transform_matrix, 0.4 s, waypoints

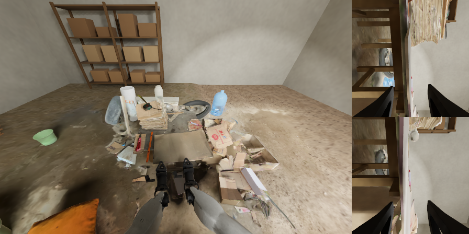R 612 -8 12, 99 11 1, -1 -1 100, 43. L 588 163 7, 99 12 1, 0 -1 100, 42. Base. Camera 153 61 727, 81 1 -58, 1 -100 0
right matrix: -0.108 -0.012 0.994 0.612 0.994 -0.005 0.108 -0.008 0.004 1.000 0.012 0.012; gripper: 0.043
left matrix: -0.121 -0.004 0.993 0.588 0.993 -0.008 0.121 0.163 0.007 1.000 0.005 0.007; gripper: 0.042
base: 0.000 0.000 0.000

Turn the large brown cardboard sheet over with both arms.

right matrix: -0.116 0.001 0.993 0.626 0.993 0.000 0.116 -0.003 0.000 1.000 -0.001 0.005; gripper: 0.038
left matrix: -0.118 0.004 0.993 0.606 0.993 -0.003 0.118 0.163 0.004 1.000 -0.003 0.004; gripper: 0.038
